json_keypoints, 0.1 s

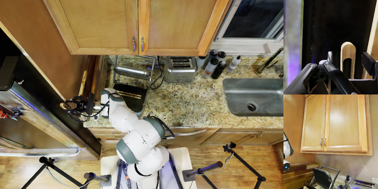R 395 462 398, 12 99 11, 99 -12 8, 51. Camera -130 57 1438, 46 -6 -88, -13 -99 0
{"arm": {"points": [381.2, 343.7, 385.0, 359.9, 466.6, 395.3, 430.2, 457.7, 400.8]}}

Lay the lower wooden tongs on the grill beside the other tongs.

{"arm": {"points": [384.8, 356.5, 382.7, 365.4, 479.8, 390.1, 434.8, 470.3, 396.1]}}
